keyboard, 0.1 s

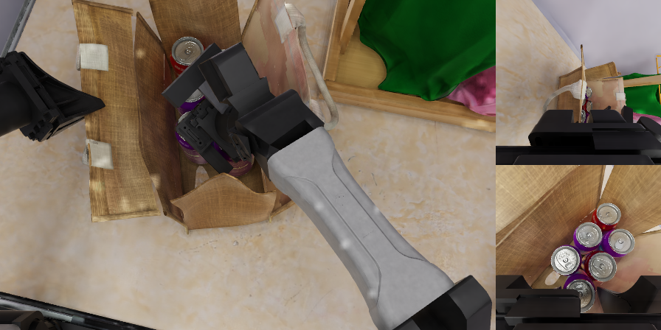R -23 656 231, -35 86 36, 66 -4 75, 73. L -214 555 247, 54 54 64, 64 -76 10, 2. Camera 762, 0 96 28, 100 0 0

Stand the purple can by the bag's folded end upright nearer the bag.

L> x2
